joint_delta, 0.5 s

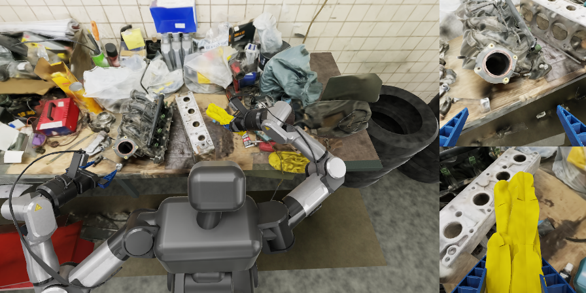R joints -71 -73 32 -109 88 -65 96, 473 -91 210, 48 58 -66, 77 -64 0, 48. L joints 45 58 90 -122 -55 -80 -66, 240 411 240, 76 -32 -57, -39 -92 0, 101. Camera -164 -30 1044, 52 -2 -85, -3 -100 0

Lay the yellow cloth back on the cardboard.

R936307262408278628183458
